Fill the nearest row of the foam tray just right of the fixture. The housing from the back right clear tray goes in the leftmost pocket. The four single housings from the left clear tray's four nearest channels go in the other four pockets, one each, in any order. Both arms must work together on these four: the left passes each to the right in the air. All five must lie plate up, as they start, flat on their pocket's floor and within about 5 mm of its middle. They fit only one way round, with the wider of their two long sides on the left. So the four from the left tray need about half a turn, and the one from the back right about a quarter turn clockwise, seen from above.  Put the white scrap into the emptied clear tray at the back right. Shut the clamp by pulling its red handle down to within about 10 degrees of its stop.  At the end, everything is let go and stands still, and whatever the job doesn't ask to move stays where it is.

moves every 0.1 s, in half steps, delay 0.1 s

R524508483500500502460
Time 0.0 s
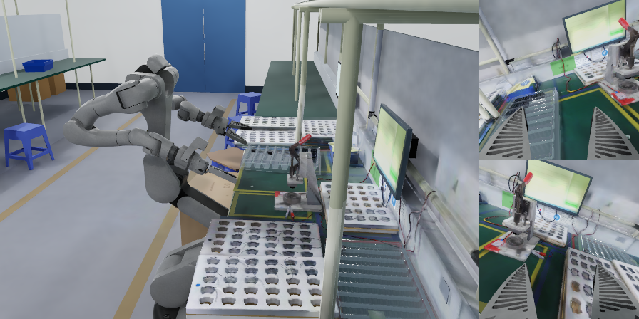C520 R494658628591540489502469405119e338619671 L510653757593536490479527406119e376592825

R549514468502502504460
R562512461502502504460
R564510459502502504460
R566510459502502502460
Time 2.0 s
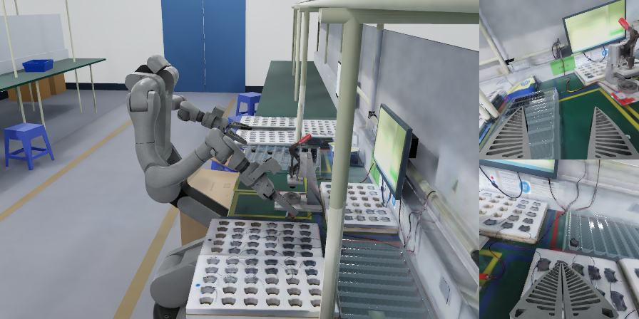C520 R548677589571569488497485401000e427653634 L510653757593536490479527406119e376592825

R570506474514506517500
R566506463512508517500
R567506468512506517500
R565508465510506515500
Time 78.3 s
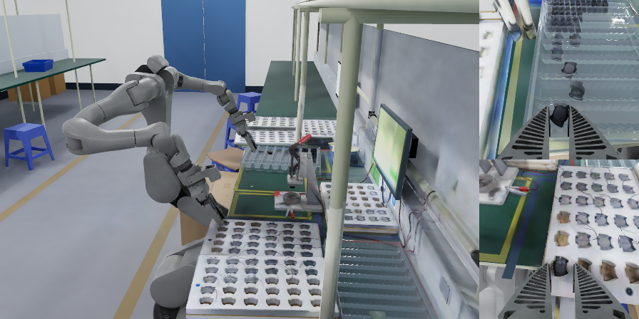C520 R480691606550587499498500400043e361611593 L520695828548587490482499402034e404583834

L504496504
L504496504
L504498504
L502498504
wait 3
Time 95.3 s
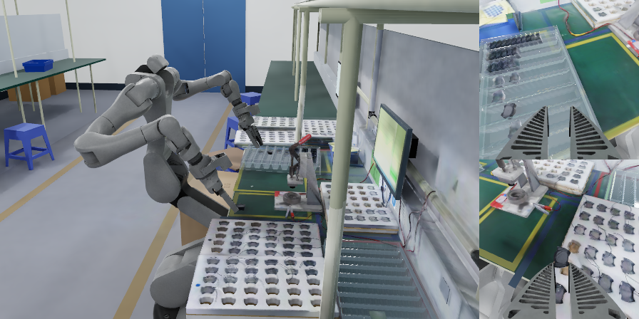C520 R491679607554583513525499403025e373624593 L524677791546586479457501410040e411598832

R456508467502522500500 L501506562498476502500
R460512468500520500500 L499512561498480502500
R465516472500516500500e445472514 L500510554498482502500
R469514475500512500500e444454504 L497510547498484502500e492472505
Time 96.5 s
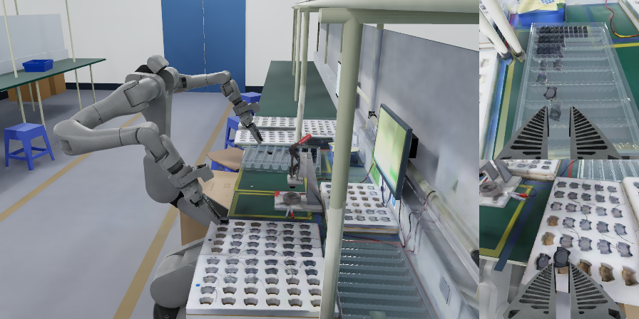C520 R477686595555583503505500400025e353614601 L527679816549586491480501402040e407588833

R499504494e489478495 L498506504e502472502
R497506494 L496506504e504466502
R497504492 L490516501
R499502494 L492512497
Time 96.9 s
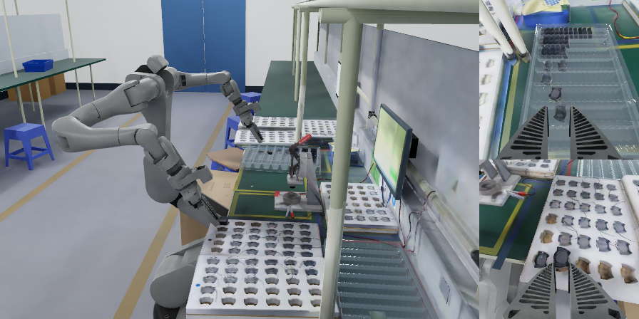C520 R476687594555583503505501400025e351612600 L527679818550586491481501402040e407585834

R502502498 L496504498
R506500497 L498504498
R504500498 L498504498
R504498498 L498504496
R506498497 L496504496
L498504496
L498502496
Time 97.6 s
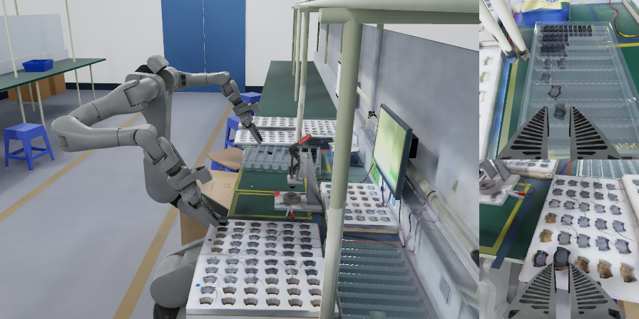C520 R476687594555583503505501400025e351612601 L527680818549586491481500402040e407585834

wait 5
R498506500500502500500 L506522497
R496512500500504500500 L512546497
R498512500 L513544505
R500508502 L513532509
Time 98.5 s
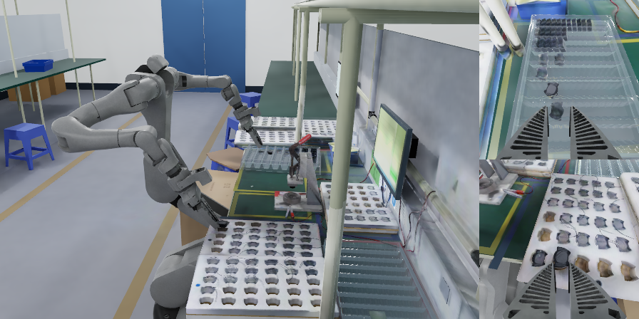C520 R475689594556583502504500400025e350612601 L527686816549587490481499402040e409585834

R500508500 L509526507
R500508500 L507520505
R498508500 L505518506
R498506500 L505518508
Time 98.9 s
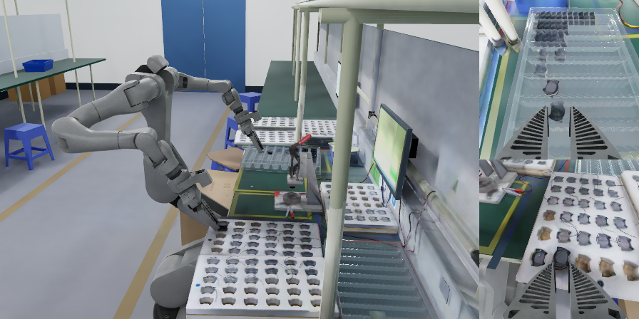C520 R476690594556583502503500400025e350612602 L528692816549587490481499402040e411586834

R498504502 L505510508
R498504502 L505502506
R498502502 L505500506
L505500506
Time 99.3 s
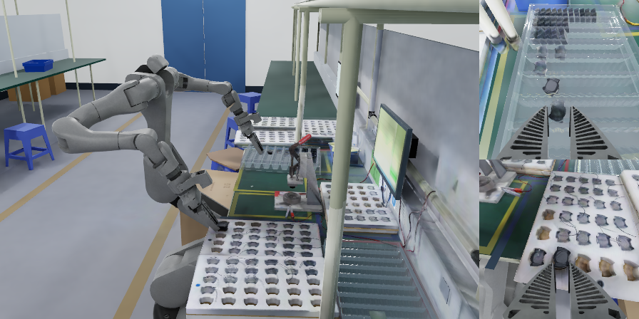C520 R476691594556583502503500400025e350613602 L528694817549587490481499402040e411586834

R498500502500500500520 L505498506500498500495
R498500502500500500520 L505498506500498500495
R498500502500500500512 L502498502500500500494
L498500500500500502494
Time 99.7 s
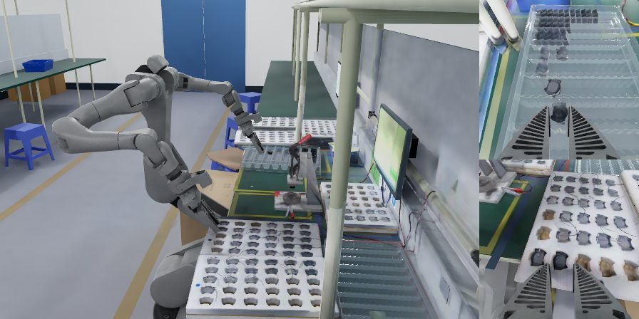C520 R476691594556583502503500400042e350613602 L529694817549587490481500402033e411586834

L498500502500500502494
L500500502500500500494
L500500500500500500494
L500498500500500500495
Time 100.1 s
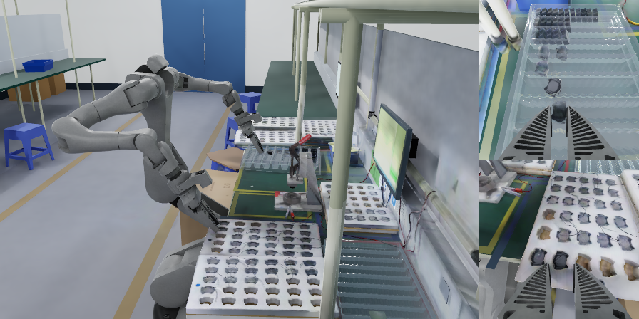C520 R475691594556583502503500400043e350613602 L529694817549587491481500402027e412586834

L500498500500500500495
R500488500 L500486500500500500507
R500476500 L500472500
R494466501 L500460496
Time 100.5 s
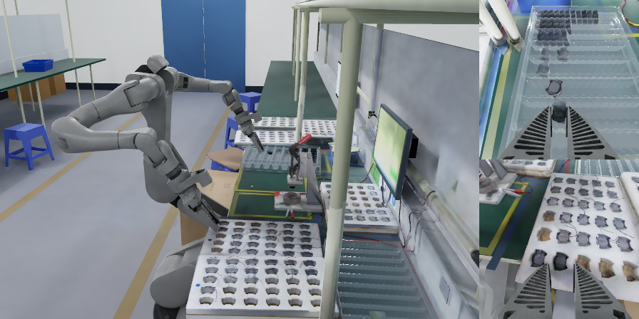C520 R476689594556583502503500400043e350612602 L529692818549587491482500402027e411586834

R494462503 L498456496
R492458503 L498448496
R492454501 L498442498
R494472501 L498466498
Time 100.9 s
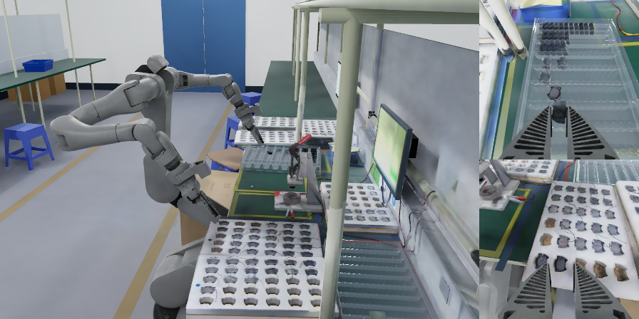C520 R475681594556583502503500400043e350611601 L529681818549587491482500402027e410584834

R498494502e501490494 L498492496
R498498502e499490494 L500500496
hold
hold
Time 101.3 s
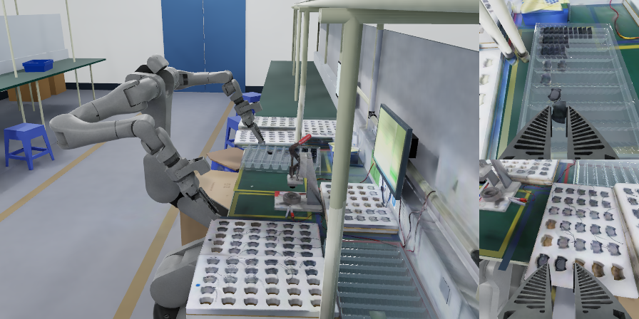C520 R474679594556583502503500400043e350610600 L529679818549587491482500402027e409584834

hold
hold
hold
hold
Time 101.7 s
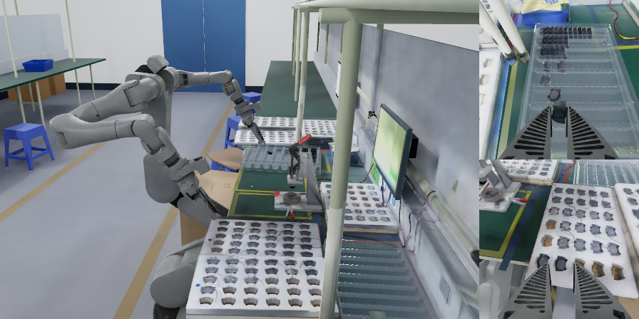C520 R474679594556583502503500400043e351610600 L529679817549587491481500402027e410584834

hold
R510500521500490500500 L495500470500512500500
R519500542500478502500 L491500441500522500500
R522500550500474502500 L491500433500526498500
R522502550498474500500 L495500432500526498500
R522502552498474500500 L492500430500526500500
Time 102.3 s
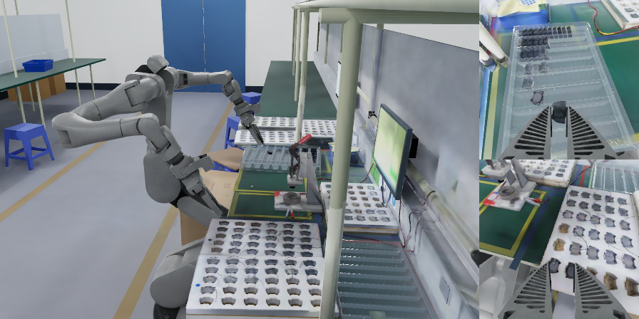C520 R478678602555583509517500401043e354608595 L527679806547587483467499405027e410583834

R520502554500474502500 L493500432502526500500
R522502552500474502500 L492502430502526498500
R522502552498474500500 L490502429500528498500
R522502552498474500500 L490502431500526500500
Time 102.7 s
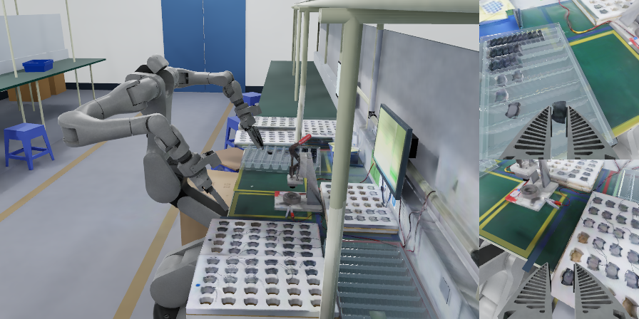C520 R483678612552583519535500406043e361605590 L525679792543586475451499413027e413581834

R520502552500474502500e544500477 L490502431500526500500
R522500552500472502500e548502479 L492500428500528498500
R525496546498474500500 L490502431500528498500
R525498548498474498500 L490502429500528498500
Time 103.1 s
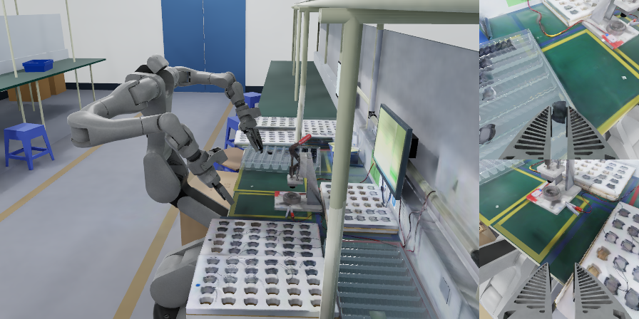C520 R487678623546584528552501414043e370604585 L523679778538586466436499424027e418578833

R526500551498474498500 L490502427500528500500
R522500550498474500500 L490500429500526500500
R524498550498474500500 L492500430502526498500
R524498552500474500500 L492502428500528498500
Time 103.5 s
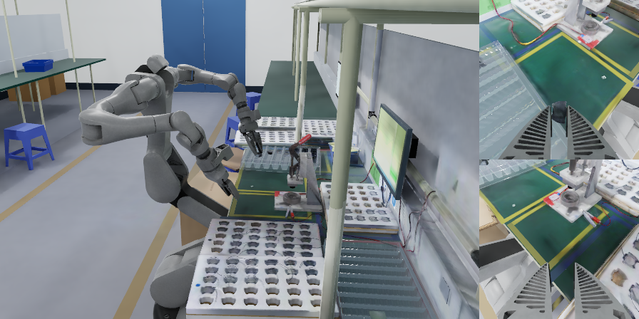C520 R491677633541584536566500425043e380601581 L521679763531586460423498437027e424576832

R524498550500474500500e561496487 L490502429500528498500
R526500549498474500500e565494491 L493500432500528498500
R537488546498472496500 L510480426499528494500
R531490545498474496500 L526464423499528490500e550526495
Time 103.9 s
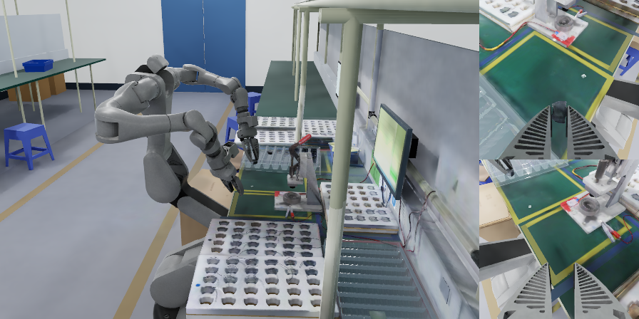C520 R495678644532584543579501438043e392599579 L515684750520587455413495451027e432577830

R525498548498474498500 L529460412499532488500e560532493
R524500552498472500500 L527458402499536488500e568558493
R554474548497470492500e592538496 L525456395499540488500e573578488
R564464555497466490500e609564506 L523454381497542488500e582584479
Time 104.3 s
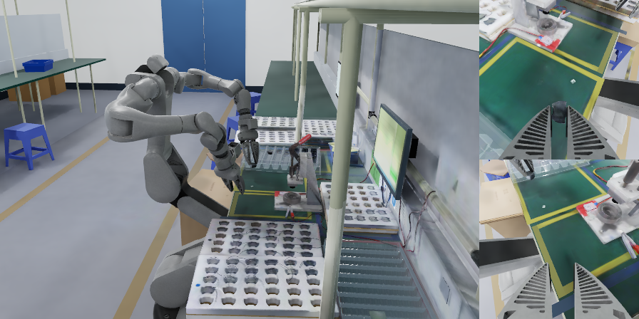C520 R495681652524585547586504450043e402600578 L513685741514587452407495464027e439583829

R570462569497460490500e625588522 L520454373495542489500e587578468
R573456582499456490500e636594533 L524454387495536489500e579556465
R575454598499452492500e650588544 L518464407495528490500
R576452606499450490500e658568549 L507480421497526494500
